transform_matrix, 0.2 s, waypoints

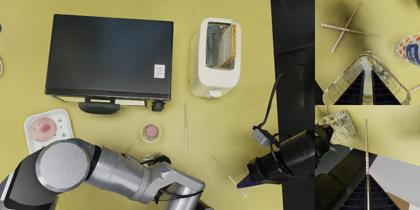R 188 -247 193, -39 51 -77, -13 -85 -51, 5. L 222 4 65, 18 29 -94, 86 -51 0, 17. Camera 300 3 872, 15 -4 -99, 0 -100 4
right matrix: 0.914 -0.126 -0.385 0.188 0.099 -0.852 0.513 -0.247 -0.393 -0.508 -0.767 0.193; gripper: 0.005
left matrix: 0.473 0.863 0.178 0.222 0.811 -0.506 0.295 0.004 0.344 0.005 -0.939 0.065; gripper: 0.017

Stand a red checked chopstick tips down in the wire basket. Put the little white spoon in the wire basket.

right matrix: 0.915 -0.126 -0.384 0.188 0.098 -0.852 0.514 -0.247 -0.392 -0.508 -0.767 0.193; gripper: 0.000
left matrix: 0.474 0.862 0.177 0.222 0.811 -0.506 0.294 0.004 0.343 0.004 -0.939 0.060; gripper: 0.000
